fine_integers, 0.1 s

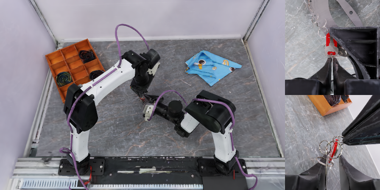R 305 30 83, 53 85 -4, 63 -36 69, 21. L 296 43 138, 19 -9 -98, -45 -89 -1, 2. Camera -164 2 955, 49 4 -87, 1 -100 -4
30514,3003,8338,-13504,-16709,-20517,2062,29635,4267,13759,29976,-7180,3151,161

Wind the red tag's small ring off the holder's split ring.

30440,2992,8355,-13637,-16689,-20516,1958,29140,4547,13235,29728,-7956,3121,0
